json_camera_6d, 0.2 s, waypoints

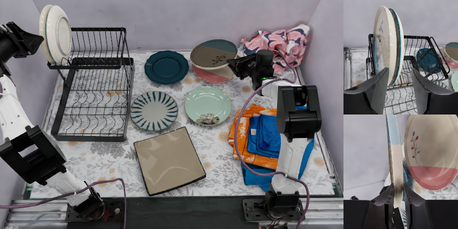R 249 -219 1108, -30 -54 79, 30 73 61, 14. L -429 -240 824, 29 -75 60, 92 4 -40, 36. Camera 964, -2 -52 -86
{"right": {"position": [0.249, -0.219, 1.108], "rotation": [0.908, -0.415, 0.055, 0.297, 0.732, 0.614], "gripper": 0.014}, "left": {"position": [-0.429, -0.240, 0.824], "rotation": [-0.277, -0.661, -0.697, 0.916, 0.037, -0.399], "gripper": 0.036}}

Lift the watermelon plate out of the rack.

{"right": {"position": [0.251, -0.227, 1.102], "rotation": [0.909, -0.415, 0.032, 0.303, 0.714, 0.631], "gripper": 0.000}, "left": {"position": [-0.427, -0.233, 0.830], "rotation": [-0.308, -0.682, -0.664, 0.904, 0.007, -0.427], "gripper": 0.036}}
